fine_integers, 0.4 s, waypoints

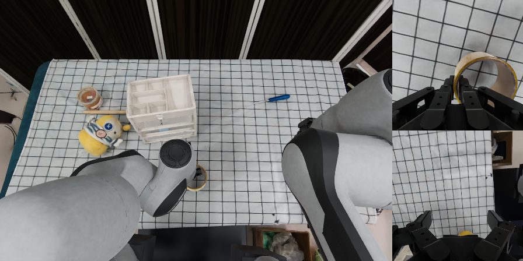R 331 -243 312, 0 0 -100, -100 1 0, 85. L 286 56 72, 0 0 -100, 31 -95 0, 7. Camera 158 3 870, 37 3 -93, 10 -100 1
33078,-24250,31250,-22039,22349,19,8491,28646,5568,7169,31028,4890,-68,744

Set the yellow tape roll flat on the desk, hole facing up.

33074,-24250,31245,-22040,22349,20,8491,29073,4634,5452,31042,5179,-89,0
